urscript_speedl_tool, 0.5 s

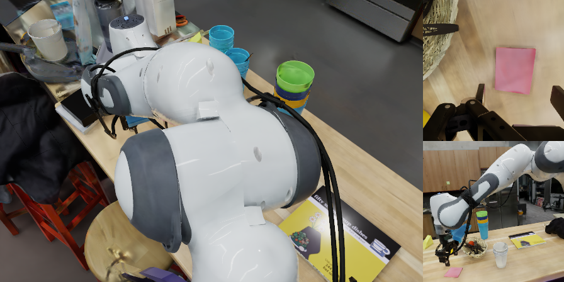R -173 735 625, 0 100 1, -93 1 -36, 77. Camera 813, -1 78 62, 100 1 0

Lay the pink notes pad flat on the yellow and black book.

speedl(in_tool([-0.002, 0.006, 0.013, 0.00, 0.00, 0.00]), a=5)
rq_move(32)
